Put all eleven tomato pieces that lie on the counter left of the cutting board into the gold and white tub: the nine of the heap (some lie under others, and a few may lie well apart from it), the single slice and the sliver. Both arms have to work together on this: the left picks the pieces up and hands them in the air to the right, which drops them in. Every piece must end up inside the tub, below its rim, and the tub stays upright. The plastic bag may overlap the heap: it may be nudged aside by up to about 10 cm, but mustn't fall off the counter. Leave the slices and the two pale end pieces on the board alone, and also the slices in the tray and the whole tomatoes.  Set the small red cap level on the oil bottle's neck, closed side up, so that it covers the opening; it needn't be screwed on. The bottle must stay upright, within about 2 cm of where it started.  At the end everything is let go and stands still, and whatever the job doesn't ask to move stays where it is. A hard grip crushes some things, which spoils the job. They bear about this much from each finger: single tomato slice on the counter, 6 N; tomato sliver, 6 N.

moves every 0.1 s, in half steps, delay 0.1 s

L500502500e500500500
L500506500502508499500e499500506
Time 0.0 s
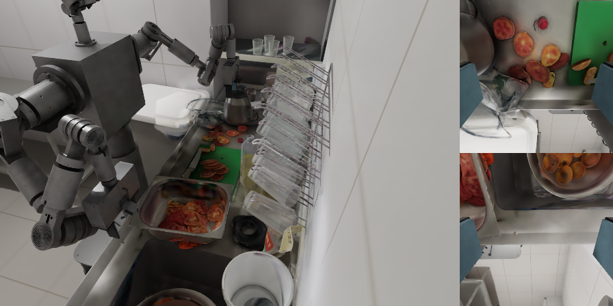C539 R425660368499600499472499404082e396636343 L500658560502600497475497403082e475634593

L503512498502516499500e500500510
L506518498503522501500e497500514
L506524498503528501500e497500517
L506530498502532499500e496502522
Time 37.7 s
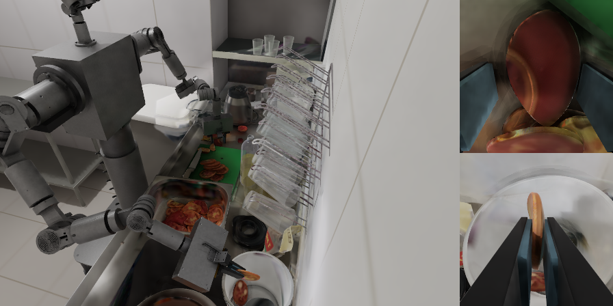C539 R506672338583553484471517406007e386656353 L483723545501600500405501470059e451662599

L500504500
L500504500
L500504500e492508496
Le494506494
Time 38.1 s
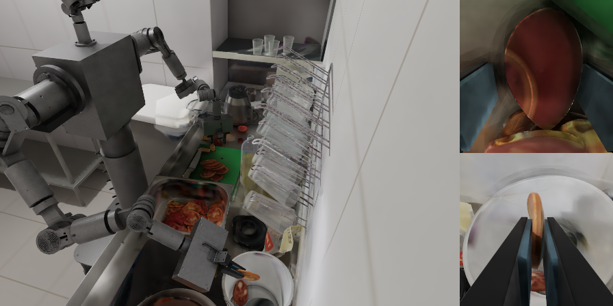C539 R506672338583553484471517406007e386656353 L483724545501600500405501470059e451663599

hold
hold
hold
R500500500502500499540 L500500500500498500475
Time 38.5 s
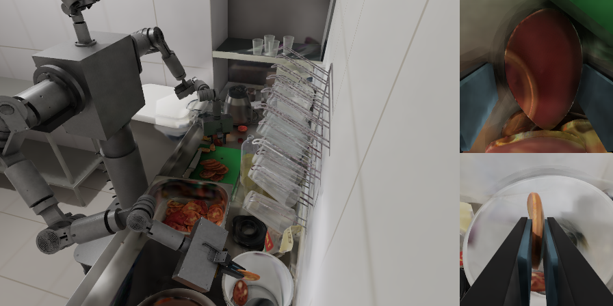C539 R506672338583553484471517406007e385656353 L483724545501600500404501471059e450663598

R500500500502500499540 L500498500500498500475
R489484502500500500527 L496482501501500502489
R482468505500500500508 L498464501500500500490
R470442506 L502440499499500498490
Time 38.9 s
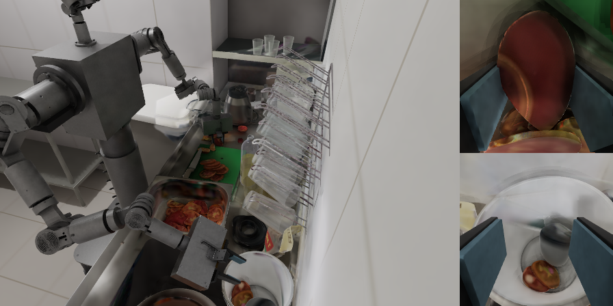C539 R504670339583553484472517406046e385655352 L482722545501600500405500470044e451663598

R457422507 L502420499500500500490
R476450504 L503452498
R497488499 L503488498
L500500500
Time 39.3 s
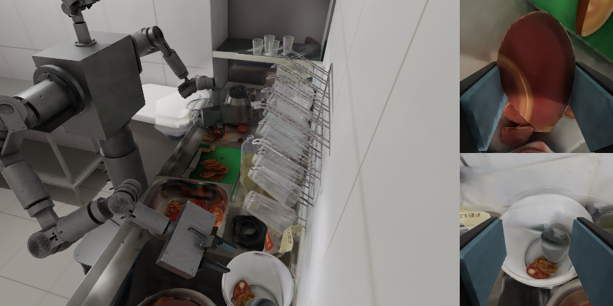C539 R498658339584552484471517406046e384654349 L483710545501600500405501470044e455660597

hold
R507512539510496500500e505506511
R521544642529486504500e520520540
R525574766554474512500e537534576
R500576862574464520500e544540608
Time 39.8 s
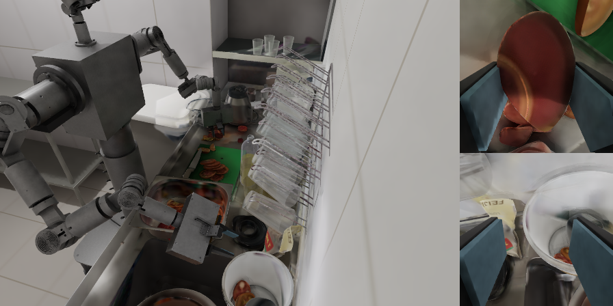C539 R501665361583556499477532408046e386656355 L483710545501600500405501470044e455660597

R490538721544476511500e523524566
R463518735543476517500e522520575
R417510856568464533500e530524620
R438498726542474520500e517514578
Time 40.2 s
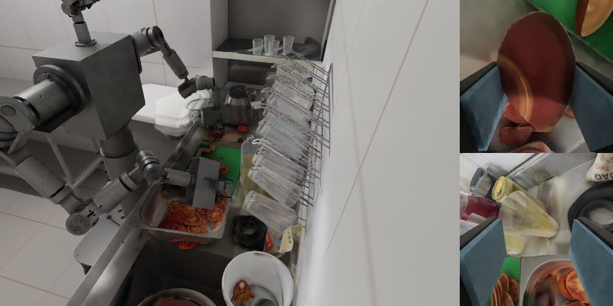C539 R495674426568559543488567427046e393662373 L483710545501600500405501470044e455660597

R430480685535480520500e511508570
R400468727542474530500e513506588
R421468662528478520500e508502565
R470484556511492505500e501500523
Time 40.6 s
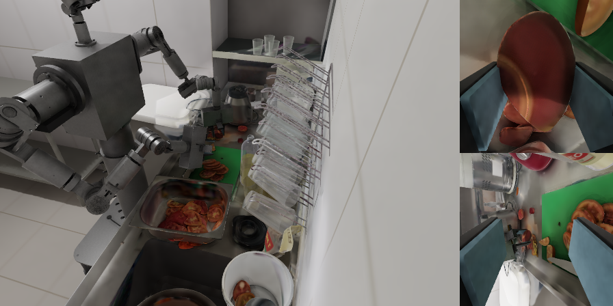C539 R477670472547552571486584447046e396664391 L483710545501600500405501470044e455660597

R494496509
hold
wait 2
L504494478494506502490e507496493
L510474421481524501490e528482474
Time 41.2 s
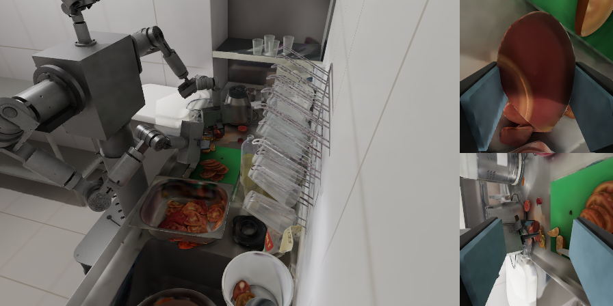C539 R475669476545551573486585449046e397664393 L483710544500600499404500471044e456659596

L510446358466544499490e551462454
L507416317457560497490e566444436
L495390303452566494490e571426426
L482376312453564491490e566416429
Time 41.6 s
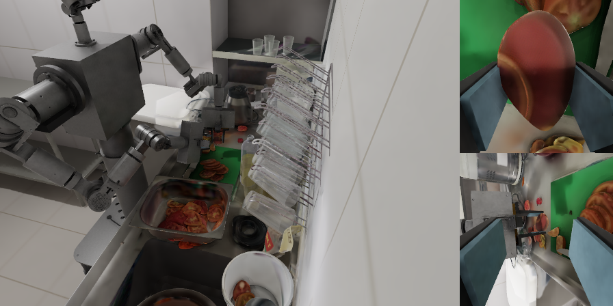C539 R475669476545551573486585449046e396664393 L483696511495596472400497508044e466650586

L473378342462556490490e553416433
L471396382470542491490e538428445
L480436431481524493490e521454471
L493476476493508497490e508482490
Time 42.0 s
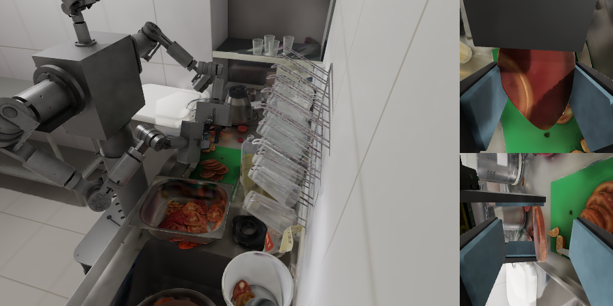C539 R475669476545551573486585449046e396664393 L477673480486585450411511544044e476635574

L499496496
hold
hold
hold
R500500500500500500460
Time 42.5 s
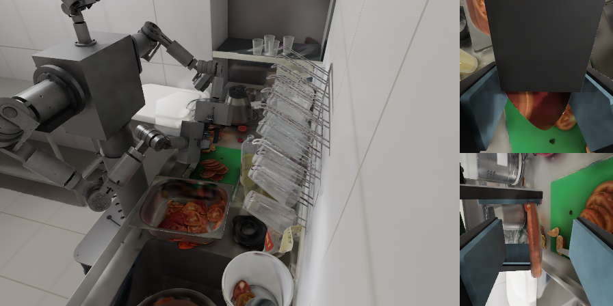C539 R475669476545551573486585449046e396664393 L477671478485585449412512545044e477633573

R500500500500500500460
R500500500500500500470
R500500500500500500489
hold
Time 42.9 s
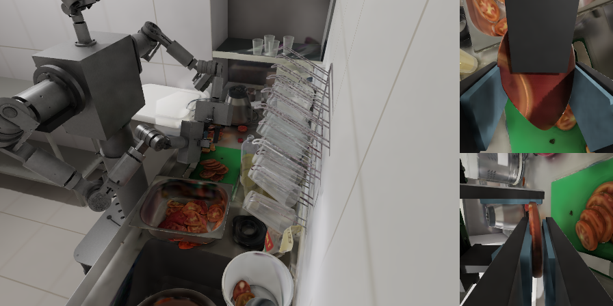C539 R475669476545551573487585449005e396664393 L477671478485585449412512545044e477633573

hold
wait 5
L501500502500500500531
L501500502500500500531
L502488506500500500518e489520488
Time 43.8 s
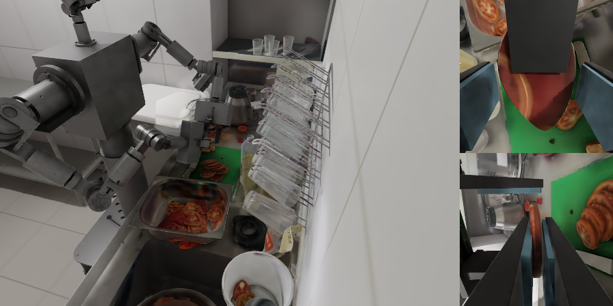C539 R475669476545551573485585450005e396664393 L477671478485585449412512545065e477634573

L505476514e488520489
L504466517
L508460523
L506476513
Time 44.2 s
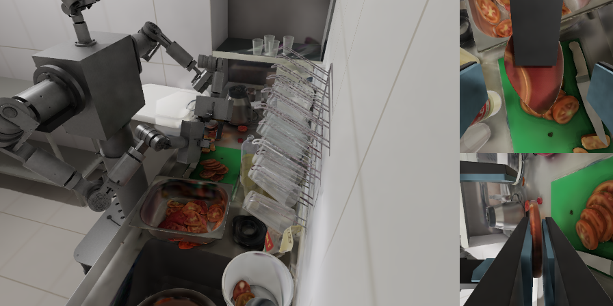C539 R475669476545551573485585450005e396664393 L477666481485584449412512546074e476635572

L502494503
hold
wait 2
R519508468495506496496e499500488
R564526377477516484496e496498452
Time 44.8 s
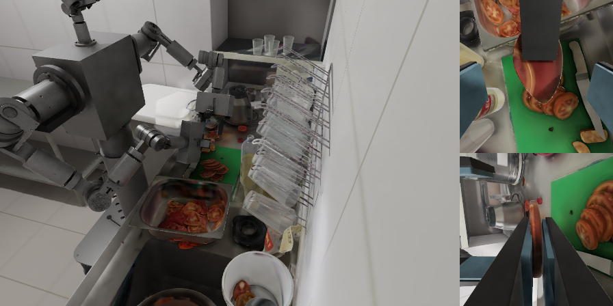C539 R476669475546551572486585449005e396664391 L478663482485584448412512545074e477633573

R608534263455528470496e490494410
R619522166438536465496e481486383
R564508290461522481496e487488427
R544486265456524481496e479482422
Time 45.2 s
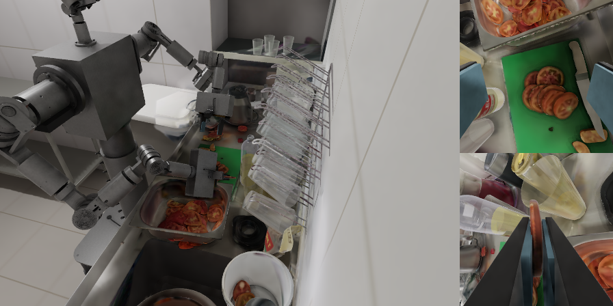C539 R496674425569559543489566426005e393662374 L478663482485584448412512545074e477633573

R542456134428536472496e462470386
R517464264456524484496e474480429
R491456301461520492496e475478442
R478432249449526489496e466470429
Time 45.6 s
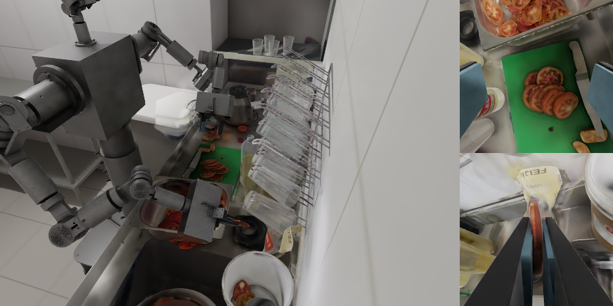C539 R502667369582557505481536409005e388658358 L478663482485584448412512545074e477633573

R475444317464522493496e473478449
R489478433487508499496e489490481
R498496489
hold
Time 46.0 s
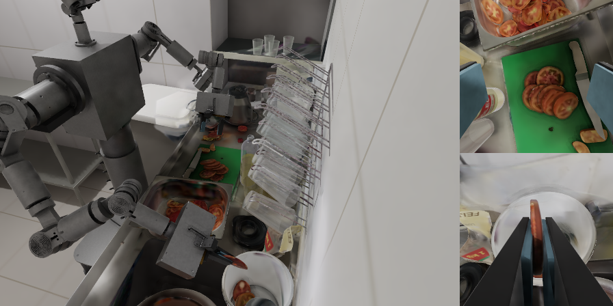C539 R498659339583553484471517406005e384654349 L478663482485584448412512545074e477634574

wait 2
L544532533506488498500e495514521
L641618634522462497500e478544578
L702706781547442498500e454566635
L614638701534462501500e467540587
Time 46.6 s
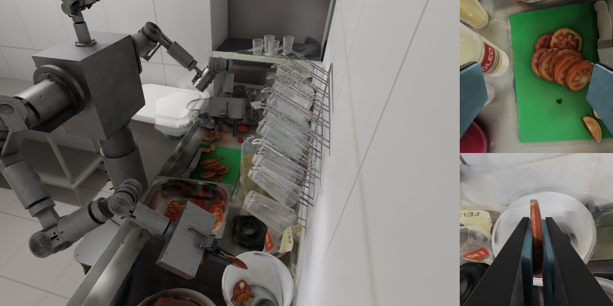C539 R498659339583553484471518406005e384654349 L499681504496591458405509529074e474639583

L569632753543464503500e458530591
L553598703534474501500e466522571
L517588737539474508500e461514575
L511580746541476506500e460512573
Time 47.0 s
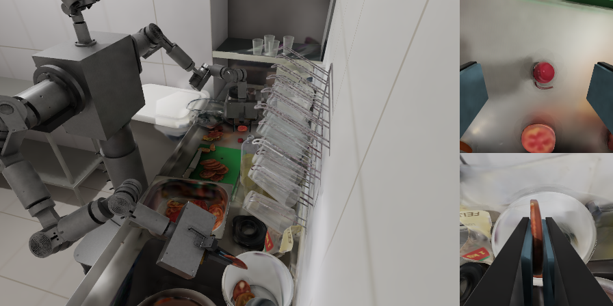C539 R498659339583553484471518406005e384654349 L515708554502599486400503507074e466646602

L496538623521488505500e479504536
L500506517
L500500500
hold
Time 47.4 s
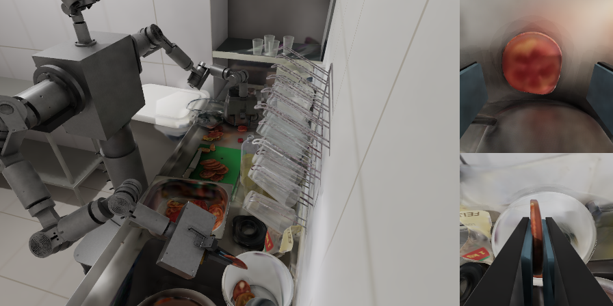C539 R498659339583553484471518406005e384654349 L515715578499600500400499499074e461647610

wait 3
R506510498 L502506499499498498493
R511520498 L503514498499496498493
R512522499 L502516499500496500500
R509518499 L502512499500496500500
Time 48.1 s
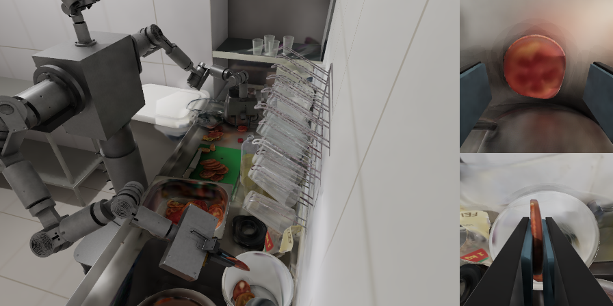C539 R500661339584553484471518406005e384654350 L516717578500600500400500498069e461648609

R509516499 L502510499
R509516499 L502510499502498499500
R508514497 L502510499
R506512498 L500510500500498500500
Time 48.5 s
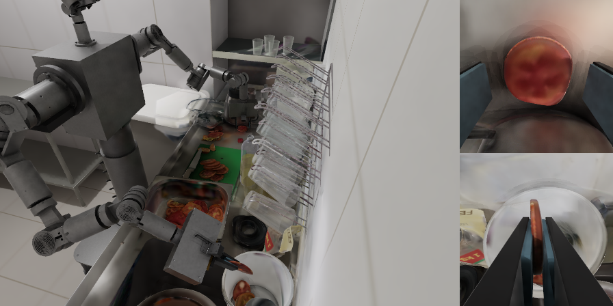C539 R502665338584553484471518406005e385655351 L517719577501600500400501495068e461648608

R506510498 L500508500
R507510500 L502506499
R504508499 L500506500500498500500
R503508501 L500504500
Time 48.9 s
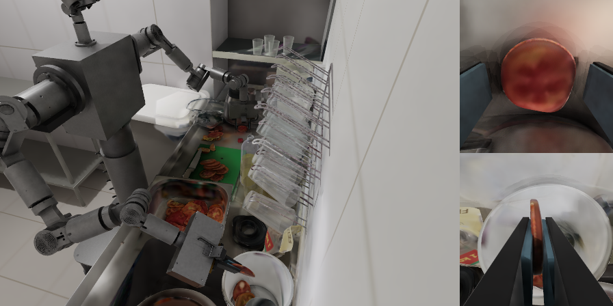C539 R503667338583553484471518406005e385655352 L517721577501600500400501494068e461649608

R503508501 L500504500
R504508499 L500506500
R504506499 L500506500
R503504501 L500504500
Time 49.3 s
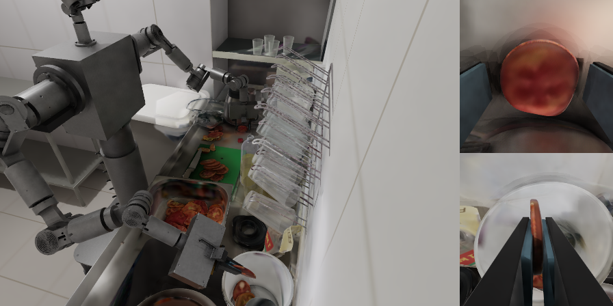C539 R504669338583553484471518406005e385656352 L517722577501600500400501493068e461649607

R502504499 L500504500
R502506499
R503504501 L500502500
R503504501 L500504500
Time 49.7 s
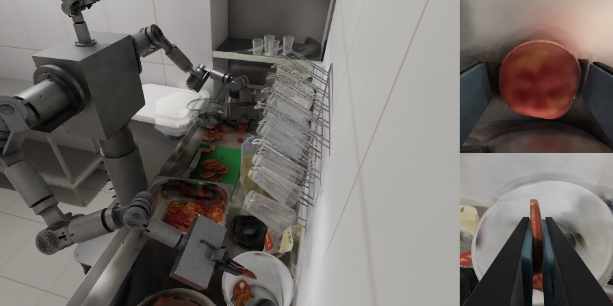C539 R504669338583553484471518406005e385656352 L517722577501600500400501493068e461649607

R503504501e496496493
R502504499e497496492 L500502500
R502504496 L500504500
R503504498
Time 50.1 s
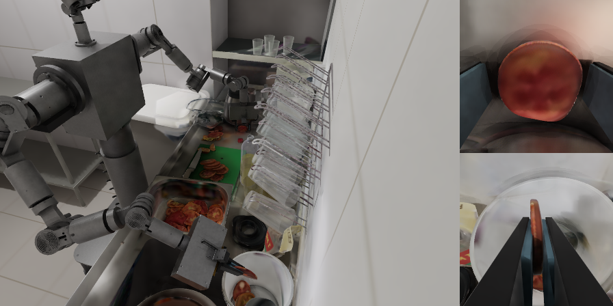C539 R505671338583553484471517406005e385655352 L517723577501600500400501493068e460650607

R503504501 L498502501
R503504501 L500502500
R502504499 L500504500
R502502499
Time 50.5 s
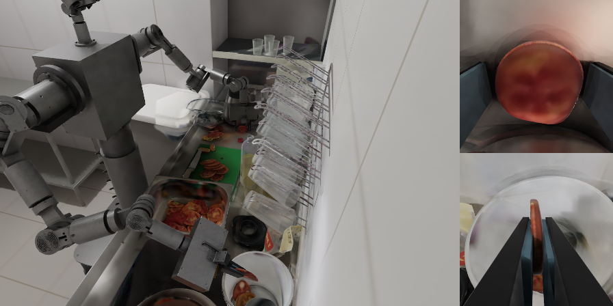C539 R505672338583553484471518406005e385655352 L517723577501600500400501493068e460650607

hold
hold
hold
hold
R500500500499500498540 L500500500500500500484
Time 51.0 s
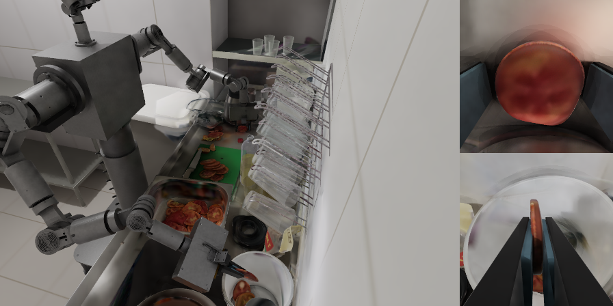C539 R506672338583553484471518406005e386655352 L517724577501600500400501493068e460650607

R500500500499500498540 L500500500500500500484
R500500500500500500529 L500500500500500500494
R500500500500500500509
hold
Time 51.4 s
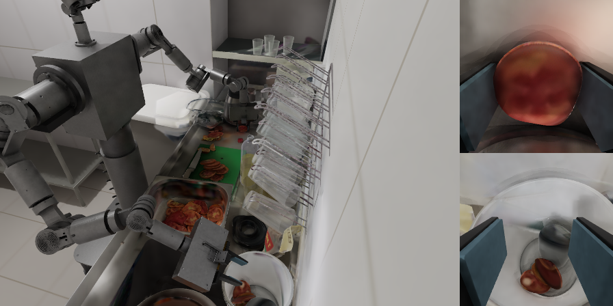C539 R506672338584552484471517406045e385655352 L517724577501600500400501493054e460650607

hold
hold
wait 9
R489486502 L500488500
R481470503 L500476500
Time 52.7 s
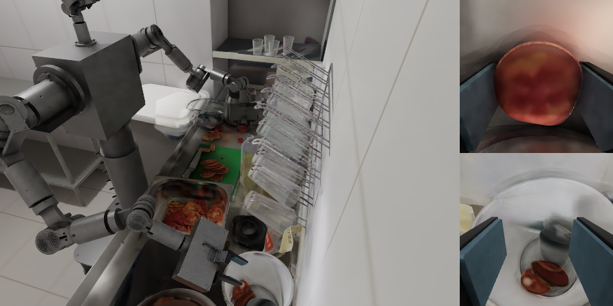C539 R505671338584552484471517406046e385655352 L517723577501600500400501494054e460650607

R470444506 L501456502
R457426507 L500442500
R473456503 L503464501
R497488499 L504492499
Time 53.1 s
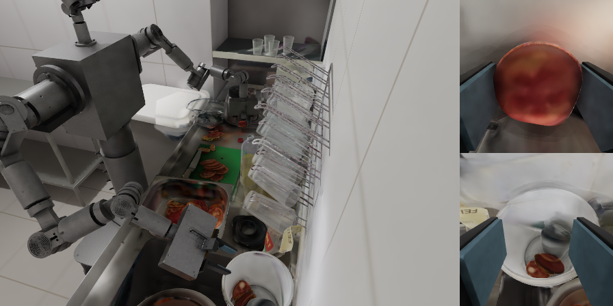C539 R498660339584553484471517406046e383654349 L517715576501600500400501494054e461648608

hold
hold
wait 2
R506508523504496499500e501504504
R522530582515488497500e503514519
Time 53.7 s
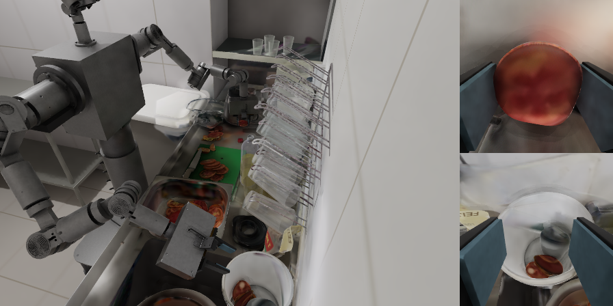C539 R498659340584552485472518406046e383654349 L517714577501600500400501494054e462647609

R535552662532480493500e507526539
R532568734546472493500e508536558
R513570788558466497500e507542570
R482560821570464501500e504542582
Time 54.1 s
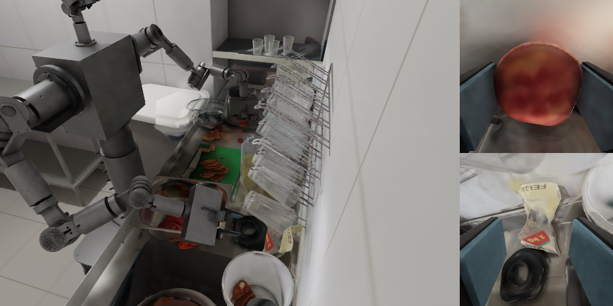C539 R505670381587548514490545412046e384660358 L517714577501600500400501494054e462647609

R452538829575464505500e497542589
R422514813577464511500e494538591
R404488780572468514500e491530586
R404472726563474515500e490522574
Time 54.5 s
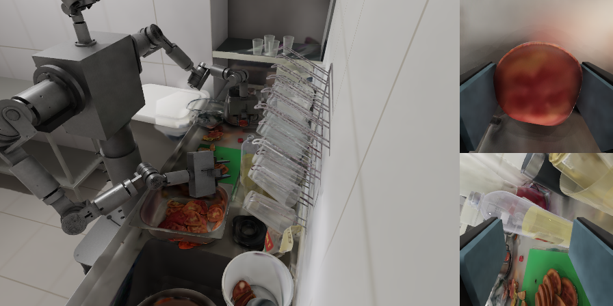C539 R493676450575529560506587451046e384668376 L517714577501600500400501494054e462647609

R421468665548478514500e490514557
R452478593527488508500e495508535
R482492531509496503500e497504514
R496500505
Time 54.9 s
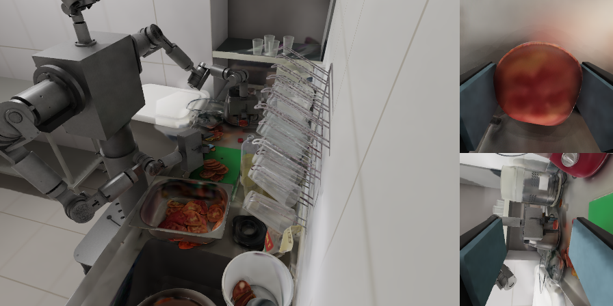C539 R479670480564513576503598481046e383671387 L517714577501600500400501494054e462647609

hold
hold
hold
L496494469498506501500e507500486
L492474387489518502500e524496453
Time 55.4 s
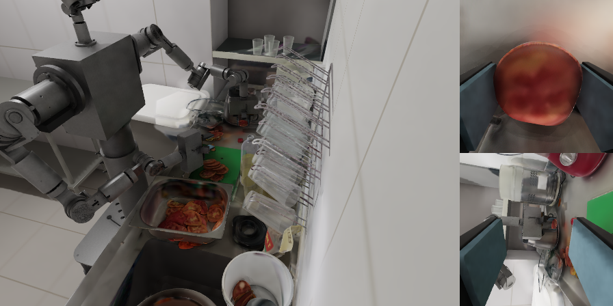C539 R479671480564514576502598480046e382671388 L517714576501600500400501494054e463647606

L479442297481536501500e542488412
L455406241478550496500e549476380
L429378227478560493500e549458361
L404364251485564488500e541440354
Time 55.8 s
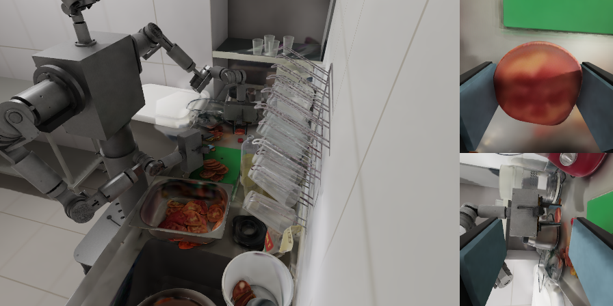C539 R479671480564514576502598480046e382671388 L509699530499599486403503524054e470643588

L395372298492558484500e527434366
L408398360495548486500e513440395
L439438420498530489500e505460436
L478476471499510496500e502484477
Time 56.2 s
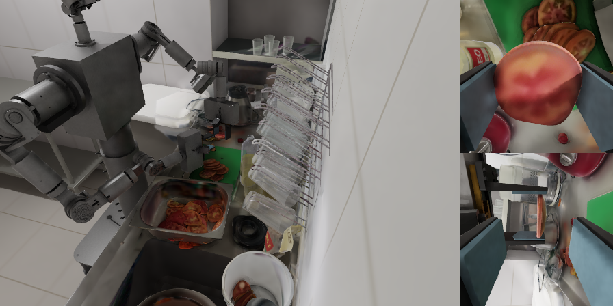C539 R479671480564514576502598480046e382671388 L488675491501598480421513559054e476631562

L498496497
hold
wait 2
L479496473e493498476
L443488423e481492429
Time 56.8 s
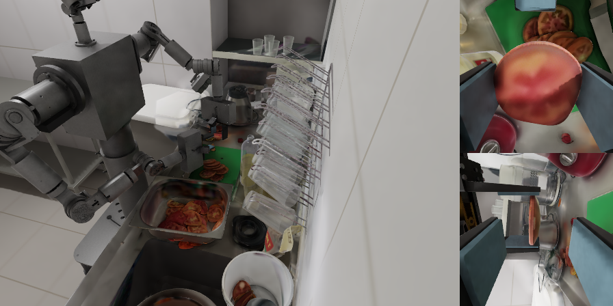C539 R479671480564514576502598480046e382671388 L486673489502598481422513561054e476629558

L436486416e476488422
L469492461e488494465
L496498493
hold
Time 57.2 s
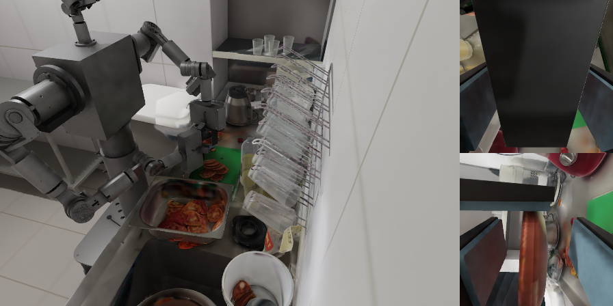C539 R479671480564514576502598480046e382671388 L476671477501598480422513562054e473628548

hold
hold
R500502500500500500463
R500500500500500500463
R500500500500500500479
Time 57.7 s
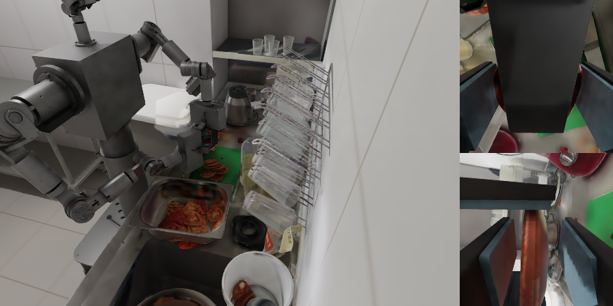C539 R479671480564514576502598480022e382671388 L476671477501598480422513561054e473628548

hold
hold
hold
hold
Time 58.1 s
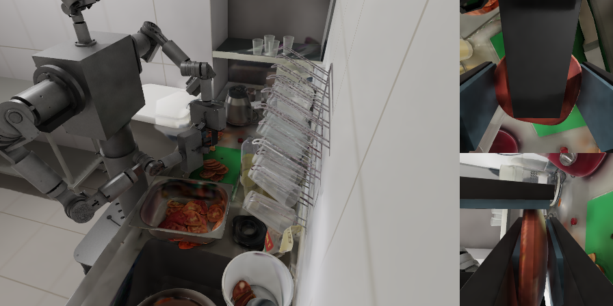C539 R479671480564514576502598480010e382671388 L476671477501598480422513561054e473628548

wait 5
L500500500500500500516
L500500500500500500516
L500500500500500500505
hold
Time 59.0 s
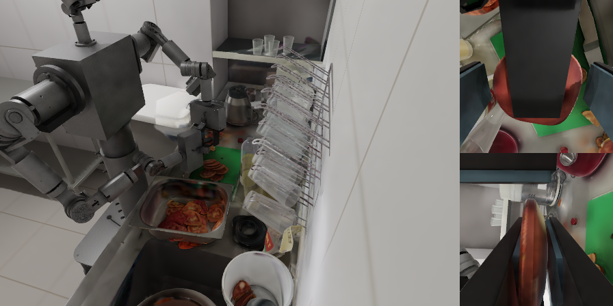C539 R479671480564514576502598480010e382671388 L477671477501598480422513561069e473628548

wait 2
L499486503
L499472506
L499460506
L498454508e495494486
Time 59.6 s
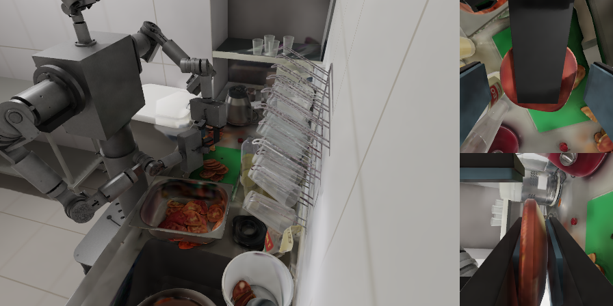C539 R479671480564514576502598480010e382671388 L477667478502598480422514561069e473626547

L501472504e492504488
L498494497
hold
hold
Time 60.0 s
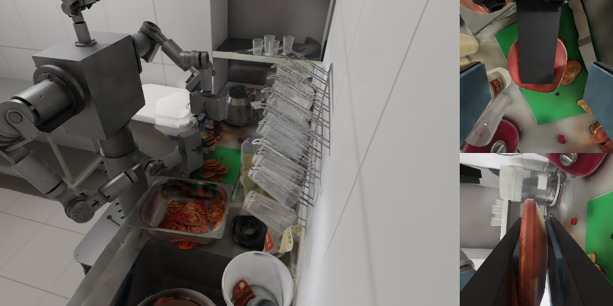C539 R479671480564514576502598480010e382671387 L477662480502598481422513561069e473625546

R511502481498504501500e497500495
R537508429498516504500e491502480
R565514360497532507500e484502462
R583518294497546509500e474500447
R583512241495556511500e470498438
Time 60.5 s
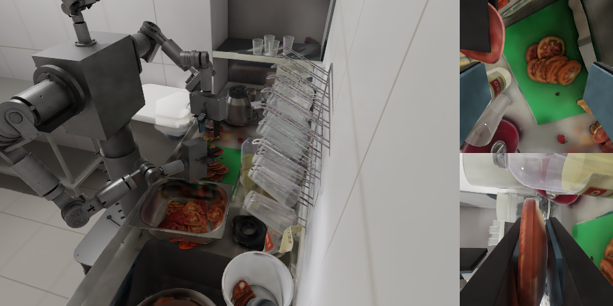C539 R489673458575517563495598480010e380671382 L477662480502598481422513561069e473625546

R568502201496562508500e465496434
R544486179496568505500e461492435
R514472177498568504500e460490438
R486458201499564498500e462488444
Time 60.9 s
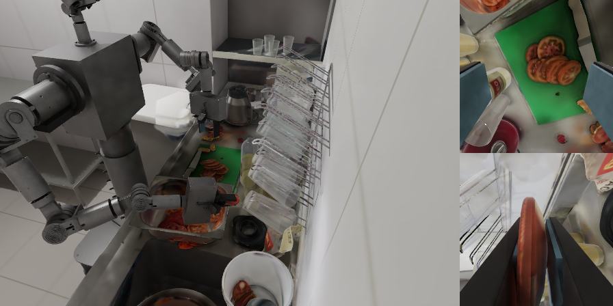C539 R502672392595524520479596484010e372670368 L477662480502598481422513561069e473625546

R467452244498556494500e466488453
R462458308498542494500e474490465
R474472390501524497500e484494480
R489490462500508500500e494498492
